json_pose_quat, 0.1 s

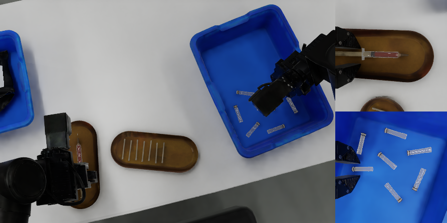R 431 -337 36, 6 -5 -100, 89 45 3, 21. L 336 182 15, 0 -1 -100, -12 -99 1, 27. Camera 255 -4 1021, 18 -5 -98, -25 -97 0
{"right": {"position": [0.431, -0.337, 0.036], "rotation": [0.039, 0.526, 0.849, -0.006], "gripper": 0.021}, "left": {"position": [0.336, 0.182, 0.015], "rotation": [0.005, 0.998, -0.059, 0.001], "gripper": 0.027}}

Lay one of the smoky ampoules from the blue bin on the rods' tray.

{"left": {"position": [0.336, 0.184, 0.015], "rotation": [0.003, 0.998, -0.059, 0.001], "gripper": 0.026}}
